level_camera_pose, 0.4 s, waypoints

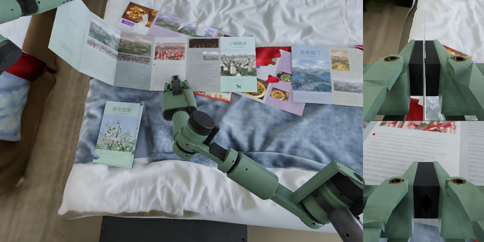R -59 714 356, -11 57 81, 99 0 14, 0. L -350 497 527, 12 61 78, 99 -14 -4, 1. Camera 734, -5 96 28, 100 6 0
R485679339489557581599500514000 L412624382512561578599486496001

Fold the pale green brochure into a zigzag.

L427616381510561578599489496000
